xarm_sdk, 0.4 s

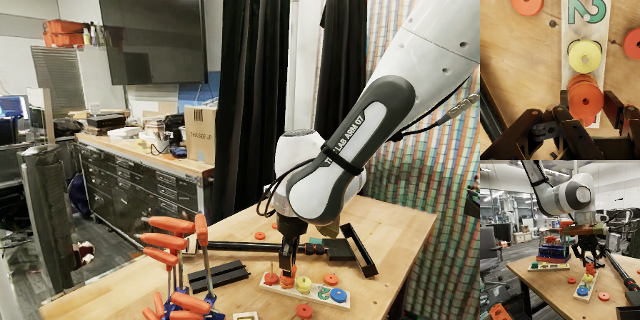R 454 -41 67, 5 -9 -99, -39 92 -10, 36. Camera 132 450 497, 68 -68 -26, -71 -71 -1
arm.set_servo_cartesian([453.9, -40.6, 66.6, -174.2, 0.8, -157.0])
arm.set_gripper_position(376)

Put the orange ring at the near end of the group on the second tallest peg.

arm.set_servo_cartesian([457.2, -40.9, 62.9, -174.2, 1.0, -157.1])
arm.set_gripper_position(0)
